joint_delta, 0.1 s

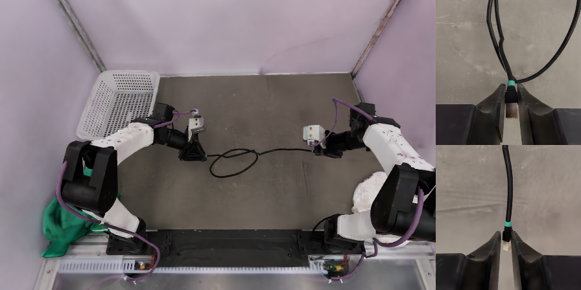R joints -12 82 55 -52 -35 -97, 285 -296 103, 25 53 -81, 97 -11 23, 12. L joints -16 95 56 -30 59 48, 271 95 106, -5 -87 -49, -96 -10 28, 13. Camera -112 20 855, 49 3 -87, 0 -100 -3

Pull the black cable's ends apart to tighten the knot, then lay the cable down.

R486511518493494481488 L512495497481506520487
